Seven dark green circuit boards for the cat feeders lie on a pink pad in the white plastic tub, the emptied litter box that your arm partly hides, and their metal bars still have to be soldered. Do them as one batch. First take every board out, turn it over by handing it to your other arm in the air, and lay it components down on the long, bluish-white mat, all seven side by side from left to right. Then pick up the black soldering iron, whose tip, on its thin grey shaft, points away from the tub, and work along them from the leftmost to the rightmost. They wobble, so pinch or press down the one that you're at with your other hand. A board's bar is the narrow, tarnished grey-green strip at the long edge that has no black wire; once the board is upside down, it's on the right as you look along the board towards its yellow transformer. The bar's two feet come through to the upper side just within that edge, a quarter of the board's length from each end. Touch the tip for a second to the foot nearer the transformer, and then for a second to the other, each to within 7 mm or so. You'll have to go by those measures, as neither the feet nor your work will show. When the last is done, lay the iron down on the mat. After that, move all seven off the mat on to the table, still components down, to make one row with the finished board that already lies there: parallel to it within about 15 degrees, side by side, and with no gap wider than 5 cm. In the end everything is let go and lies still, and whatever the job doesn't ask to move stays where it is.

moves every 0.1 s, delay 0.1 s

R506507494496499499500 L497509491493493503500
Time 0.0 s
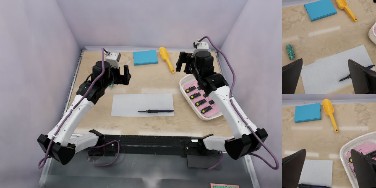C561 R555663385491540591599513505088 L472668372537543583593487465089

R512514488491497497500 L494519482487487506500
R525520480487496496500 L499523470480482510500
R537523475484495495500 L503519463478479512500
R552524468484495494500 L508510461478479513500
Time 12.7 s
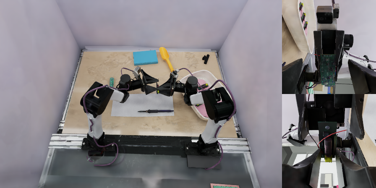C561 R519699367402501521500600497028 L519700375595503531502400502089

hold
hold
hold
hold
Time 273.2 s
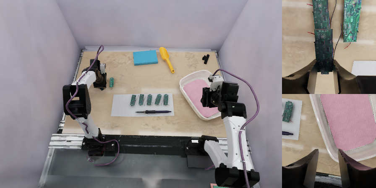C561 R583694346490572569599501514039 L424731394498592539600502501028

L459505538507498500490
L477515522505499500490
L489517517505500500490
L496508514506501499490
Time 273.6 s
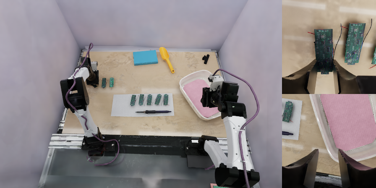C561 R583694346490572569599501514039 L414739399497593537600502504028

L498503510506500499490
L499499506505500499490
L500497504504500499490
L500496504503500499490
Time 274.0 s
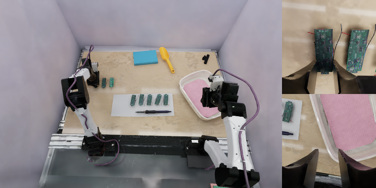C561 R583694346490572569599501514039 L414741401497592539600502503028

L499495504503500499490
L499495504503500499490
L499494504503500499490
L500494504503500499490
L500495503
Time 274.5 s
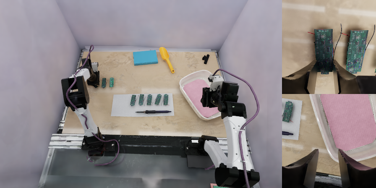C561 R583694346490572569599501514039 L414741401498592540600501503028

L499495502
L499496501
L499496500
L498496500
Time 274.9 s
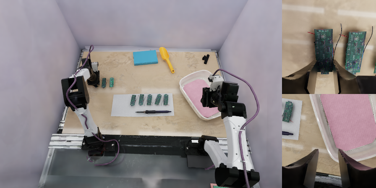C561 R583694346490572569599501514039 L414741402498591541600501503028

L499495500
L499495501
L500495501
L500496501
L500497501
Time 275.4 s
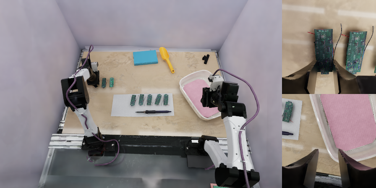C561 R583694346490572569599501514039 L414740402498591542600501503028

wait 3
L500503500
L500506499498499500490
L501508499
L501510499497498500490
L501509499497498500490
L500509499497498500490
L500509499497498500519
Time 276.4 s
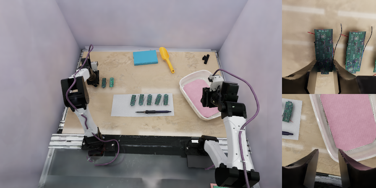C561 R583694346490572569599501514039 L414740402498591542600501503028

L500509499497498500519
L500509499497498500517
L500509499
L499508499
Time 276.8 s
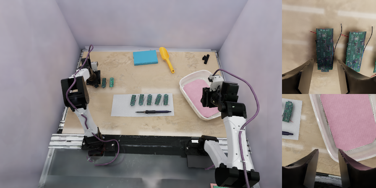C561 R583694346490572569599501514039 L414740402498591541600500504046

L499504500
hold
hold
hold
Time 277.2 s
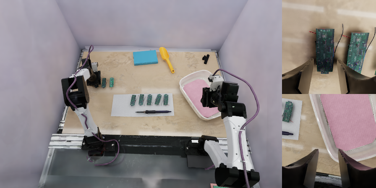C561 R583694346490572569599501514039 L414742402498592540600500505046

L499495501502501501500
L499490503503501501500
L498480505506501502500
L498471507508501502500
L500461503507500502508
L502451500505499501508
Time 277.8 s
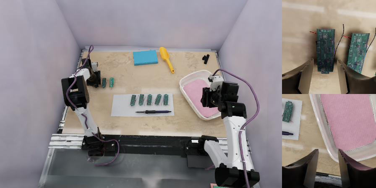C561 R583694346490572569599501514039 L414740402497591541600501505048

L519449493506499501506
L535452487507499500500
L556466475505501499500
L569480464503503498500
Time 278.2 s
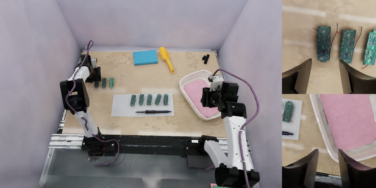C561 R583694346490572569599501514039 L421727401496588547600502506053

L571493457500503498500
L569498456500502498500
L566497458501501498500
L564495460502501498500
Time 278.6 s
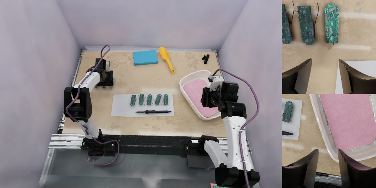C561 R583694346490572569599501514039 L441727390500589545600500499053

L564494461502501498500
L563495460502500498500
L563496460502501497500
L562497459502501497500
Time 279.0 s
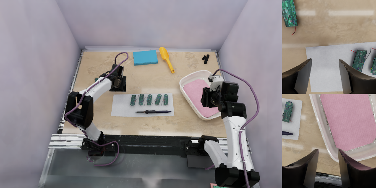C561 R583694346490572569599501514039 L466725377505589546600499492053

L555501465502502497500
L549506471503502497500
L530516480503502498500
L516526488502501499500
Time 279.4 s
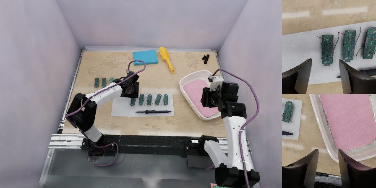C561 R583694346490572569599501514039 L484726368511588547599496485053

L502529493500500501500
L497526495
L498514497
L499507498
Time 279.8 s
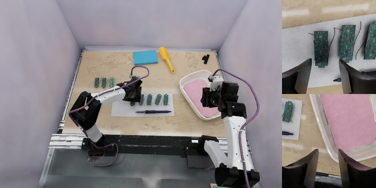C561 R583694346490572569599501514039 L484733365509589545599497486053

L500503499
L500502499
L498503498
L498503497
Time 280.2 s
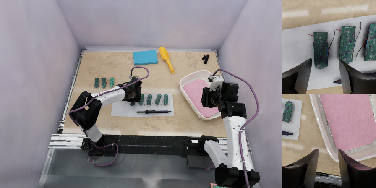C561 R583694346490572569599501514039 L484734366510588546599496486053

L498502497
hold
L502496501
L502495501
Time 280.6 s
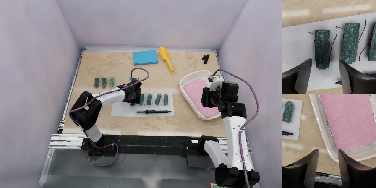C561 R583694346490572569599501514039 L483735365509588546599497486053

L501496501
L501496500
L500498500
hold
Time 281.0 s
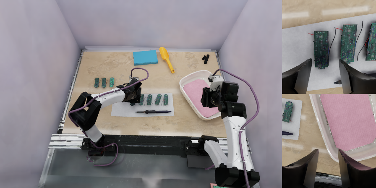C561 R583694346490572569599501514039 L484734365510588547599496486053

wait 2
L498507498497501503500
L496513497496503504500
L495519496494503506500
L494524494493504507500
L494524494493504507500
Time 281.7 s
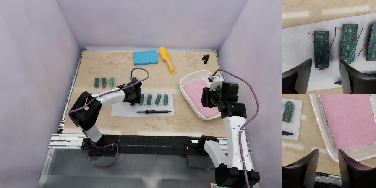C561 R583694346490572569599501514039 L483736365508589545599498485053

L494519495494504506500
L495514496495503504500
L496512497496503503500
L496510497496502503500
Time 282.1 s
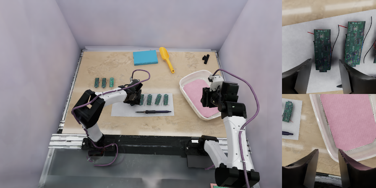C561 R583694346490572569599501514039 L483739364507590543599500484053

L496510497496502503500
L497509497496502503500
L497509497496502503500
L497507498497502502500
L498503499
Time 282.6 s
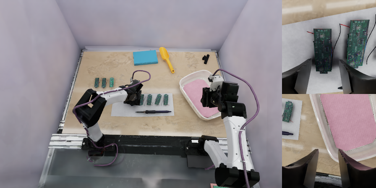C561 R583694346490572569599501514039 L482741364505591541599502483053

L499502499
L500502498
L500502498
L500502498
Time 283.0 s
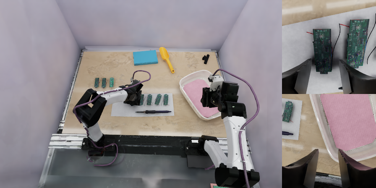C561 R583694346490572569599501514039 L482741364506591541598502482053

L499502498
L499502498
L499502498499500501461
L499502498499500501461
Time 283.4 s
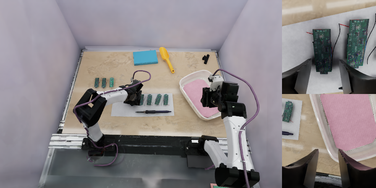C561 R583694346490572569599501514039 L483741364507591541598501481044

L498502498499499501471
L497502499499499501486
L497502499499499501486
L497502498499499501486
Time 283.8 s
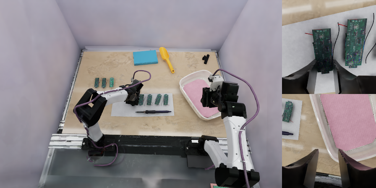C561 R583694346490572569599501514039 L483741364507591540598501481029

L497502498
L497502498
L495498496498499502490
L492495493497499503490
L492482492497499503490
L492469493497499503490
L482458506500500501490
L475448522505500497490
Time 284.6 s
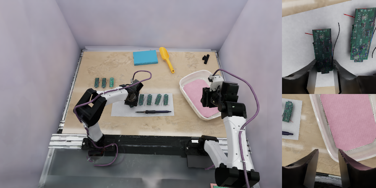C561 R583694346490572569599501514039 L480740360501594534598506481029

L457453537509499494490
L446464544510499494490
L438476543508500495490
L436484541507501497490
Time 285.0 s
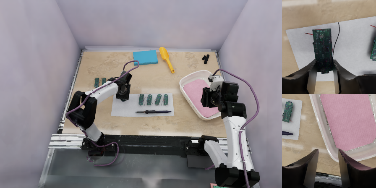C561 R583694346490572569599501514039 L461731370499594535599505488029

L437485541508501497490
L438484544509501497490
L438484549510501497490
L437484552510501497490
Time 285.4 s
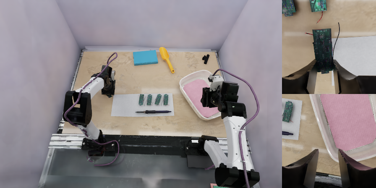C561 R583694346490572569599501514039 L438732378498594533600504495029

L436484551510501498490
L435485550510500498490
L435484549510500499490
L436484549510500500490
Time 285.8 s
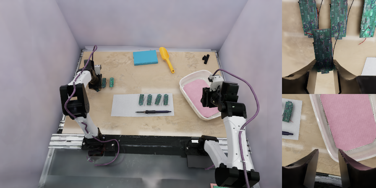C561 R583694346490572569599501514039 L418732389498594534600502501029

L447493544510500501490
L458503539511500501490
L478512526509501500490
L489514522509502500490
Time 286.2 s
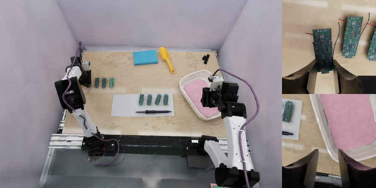C561 R583694346490572569599501514039 L401736397496594535600502505029

L497505520510502501490
L500501516509502501490
L502497513508502500490
L501494513507502500490
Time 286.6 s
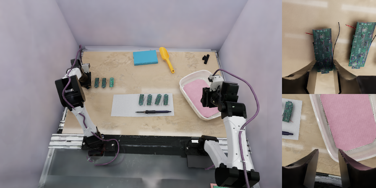C561 R583694346490572569599501514039 L400741398497593536600502505029

L501492513507501500490
L501492513507501500490
L501492513507501500490
L501492513507501500490
L501492512507501500490
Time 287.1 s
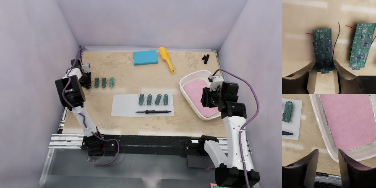C561 R583694346490572569599501514039 L400741399497593537600502505029

L500493509505501500490
L500494505504500500490
L500495502
L500496500
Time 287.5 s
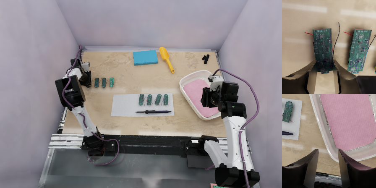C561 R583694346490572569599501514039 L400741401497591541600501504029

L500495500
L500494500
L500494500
L499494500
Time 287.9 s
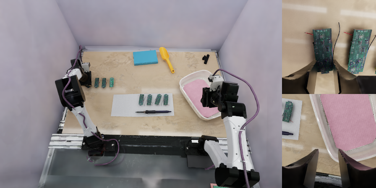C561 R583694346490572569599501514039 L400741401497591541600501504029

L499495500
L500498500
hold
hold
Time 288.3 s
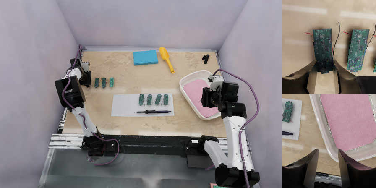C561 R583694346490572569599501514039 L400740401497591542600501504029

hold
L500504499498501500490
L500507499498502500490
L500509498497502499490
L500511498497503499490
L501511498497503499490
L502511498497503499490
L502511499497503499519
L501511498497502499519
L501511498497502499517
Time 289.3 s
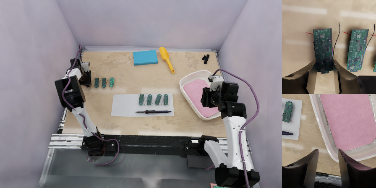C561 R583694346490572569599501514039 L400740401498591542600501503037

L501511498497502499500
L501511498497502499500
L501509499497501499500
L500504500
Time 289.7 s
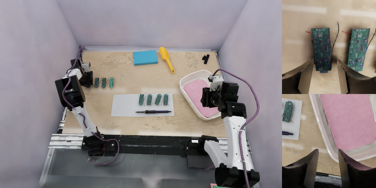C561 R583694346490572569599501514039 L400742401499591541600501501046

hold
hold
L500496501501500501500
L499491503502500501500
